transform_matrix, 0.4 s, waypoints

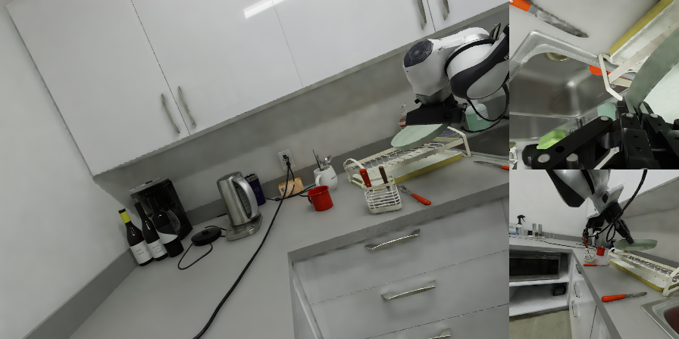R 619 -386 197, 9 -70 -71, 97 -9 21, 4. Camera 393 634 414, 78 -61 -15, -62 -69 -37
matrix: 0.205 0.975 0.089 0.619 0.713 -0.086 -0.696 -0.386 -0.671 0.206 -0.713 0.197; gripper: 0.004

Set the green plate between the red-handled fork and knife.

matrix: 0.445 0.875 0.192 0.542 0.779 -0.272 -0.565 -0.304 -0.442 0.401 -0.802 0.141; gripper: 0.000
